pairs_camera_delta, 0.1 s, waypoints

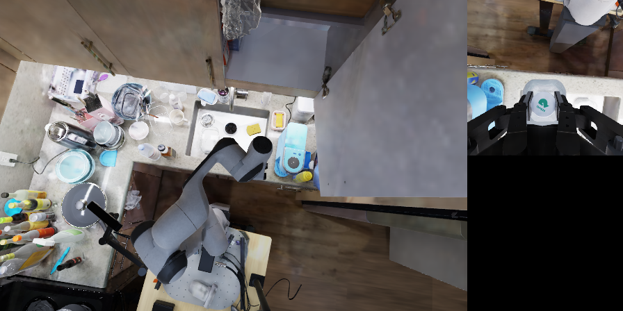R 83 65 1109, -5 31 95, -100 -7 -3, 28. Camera 1532, 0 -17 -99

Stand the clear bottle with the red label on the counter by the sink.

position x=+6 y=-21 z=+70 rotation rx=-10.4 ry=+1.4 rz=+2.7 grip=-28
